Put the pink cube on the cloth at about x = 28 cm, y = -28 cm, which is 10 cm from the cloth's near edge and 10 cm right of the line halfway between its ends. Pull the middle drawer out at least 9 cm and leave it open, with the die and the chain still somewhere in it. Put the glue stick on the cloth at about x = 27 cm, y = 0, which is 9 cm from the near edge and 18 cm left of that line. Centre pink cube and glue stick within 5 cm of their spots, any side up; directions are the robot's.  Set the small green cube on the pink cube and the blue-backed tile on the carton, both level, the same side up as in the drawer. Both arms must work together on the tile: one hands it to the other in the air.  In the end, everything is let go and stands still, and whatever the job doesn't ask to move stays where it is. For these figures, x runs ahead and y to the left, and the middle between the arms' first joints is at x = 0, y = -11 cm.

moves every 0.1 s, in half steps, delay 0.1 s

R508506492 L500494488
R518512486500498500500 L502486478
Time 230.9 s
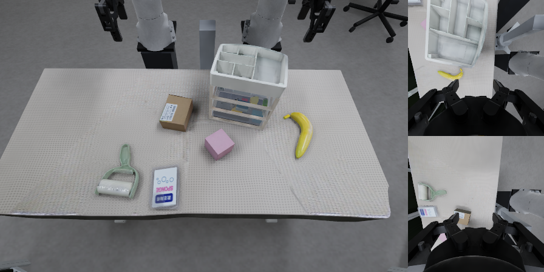C563 R444590380498600501498499600085e444504498 L570591381500600503502497600085e570504497

R543528463500492500500 L501468446
R567544443500488498500 L503454416498500500500
R599564419502484498500 L504436380
R621580400504482498500 L506424354
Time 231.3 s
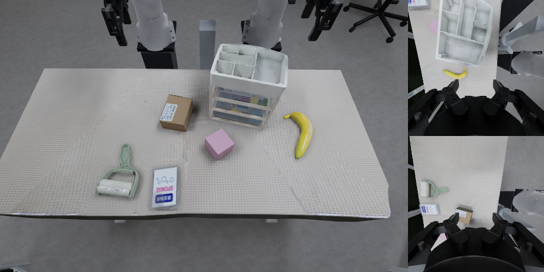C563 R449592376497600498493501600085e444503493 L570586375500600500502500600085e570502493

R632588388506480498500 L508424344502500500500
R638594380508480496500 L508428346
R638596378508482496500 L508440366506500500500
R638598376508482496500 L506450386506500500500
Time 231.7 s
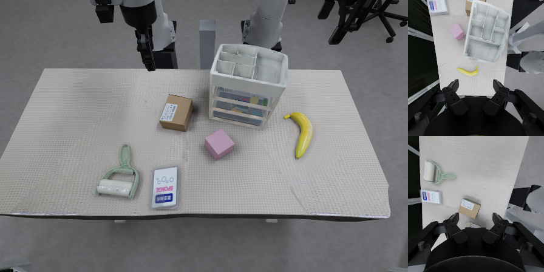C563 R466603363497600498482502598085e446497474 L570573354500600496502504600085e570497477

R638598374506482496500 L507466418506502500500
R638598374506482498500 L505476442506502502500
R636598372504480498500 L506488468506502502500
R634598372504480500500 L504494484506502502500
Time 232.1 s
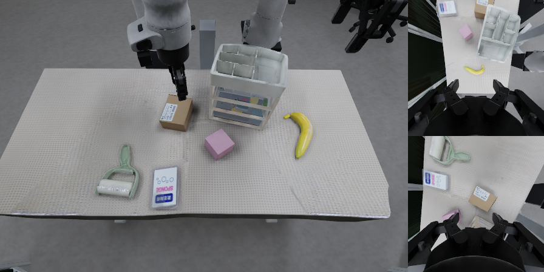C563 R485615347500600499471501596085e451498448 L571568342501600497502503600085e570496465

R626594378502482500500 L504498494
R620590384502484500500
R603578400502486500500
R587568413502488500500
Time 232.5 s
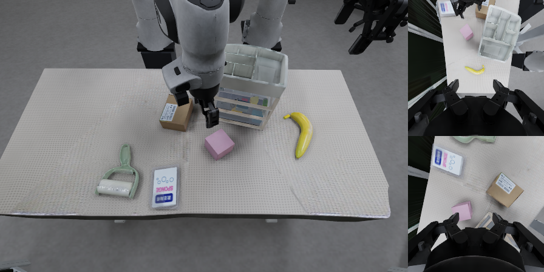C563 R503626332500600500461500592085e456506426 L571567341501600498502502600085e570496462

R563552433500492500500
R545538449 L500504498
R528524470 L498502498
R516514482 L496502498
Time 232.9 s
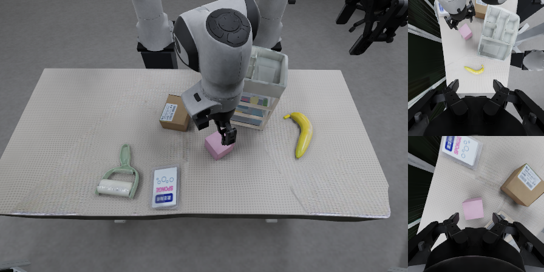C563 R512633323501600500457501590085e460513415 L572567341500600499503501600085e570496461

R510510490
R506508494
R504508496
R504510498
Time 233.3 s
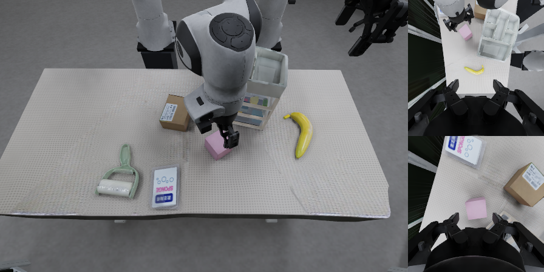C563 R513633322501600499456501590085e461514413 L571567341500600499503501600085e570496461

R502508500
R500504500
hold
hold
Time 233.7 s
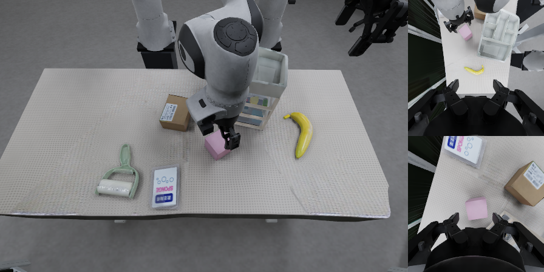C563 R514634321500600500457500590085e462515412 L571567341500600499503501600085e570496461

hold
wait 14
R500508506500494500500
R500516506500488500500
R502538510500474500500
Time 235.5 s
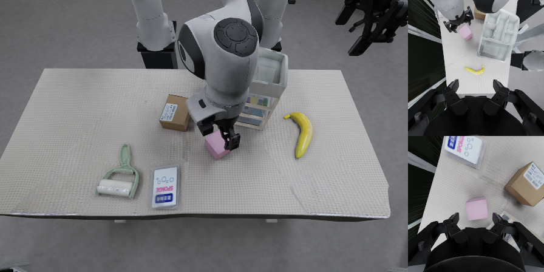C563 R513634321500600500457500590085e462515412 L571567341500600499503501600085e570496461

R504558512500464498500
R508574508500470498500
R510586502498480496500
R512584496498488494500
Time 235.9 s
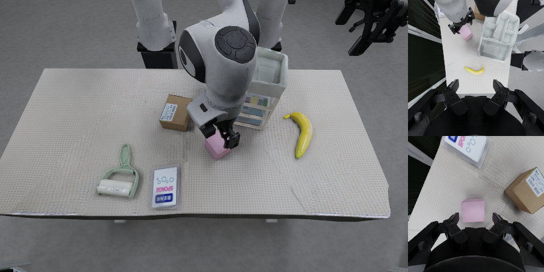C563 R512640324498600501446498584085e462516411 L571567341500600499503501600085e570496461

R512580492498492494500
R512564490498492494500
R510548488496494496500
R508536490498494496500
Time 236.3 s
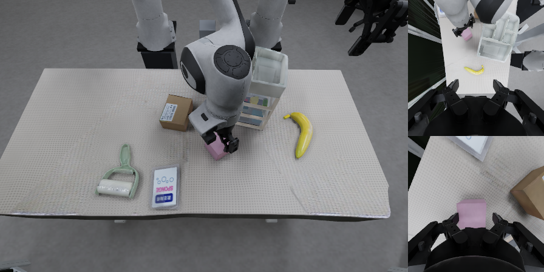C563 R513649324499600501444499583085e463520407 L571567341500600499503501600085e570496461

R506530492
R506528492
R506526492
R506526492
R506526492
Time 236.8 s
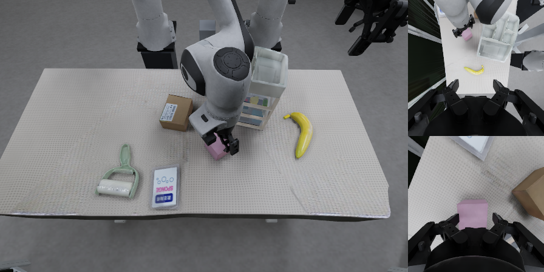C563 R513650324499600501444499583085e463521407 L571567341500600499503501600085e570496461

R506524494
R506518496
R504510496
R504500496
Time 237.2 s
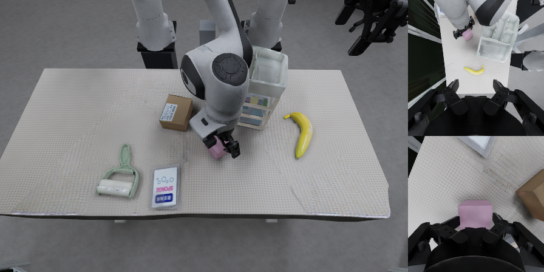C563 R514654324500600500442500582085e463522405 L571567341500600499503501600085e570496461

R502494498
R500496500
R500496500
R500496500
R500496500
R500496500
R500496500
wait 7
R500498504
R500498504500502500460
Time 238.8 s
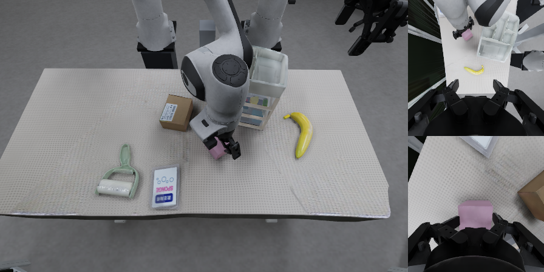C563 R514653323501600500442500581085e463523405 L571567341500600499503501600085e570496461

R500498504500502500460
R498498504500502500460
R498498504502502500460
R498500504502502500460
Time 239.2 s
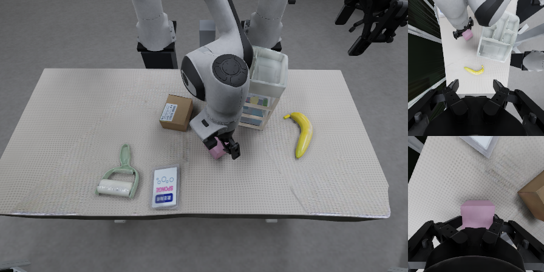C563 R514653323501600500442501581071e463523405 L571567341500600499503501600085e570496461

R498500504502502500460
R498500504
hold
hold
hold
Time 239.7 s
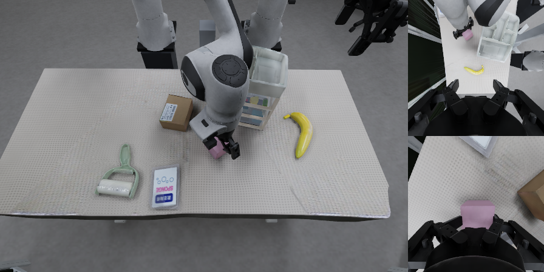C563 R514653323501600500442500582071e463523405 L571567341500600499503501600085e570496461

R500486502
R500474502
R500436500
R498400498
R494356494496496500490
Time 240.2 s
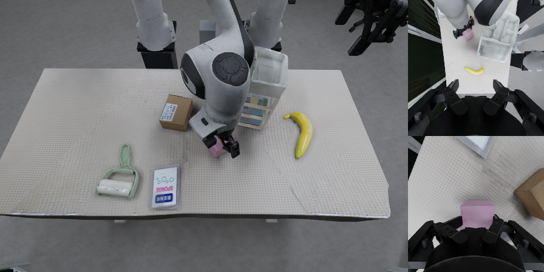C563 R514650324500600502443498582071e463521407 L571567341500600499503501600085e570496461

R488324490496492500490
R482306490496490500490
R480300490496488498490
R468308504496488498490
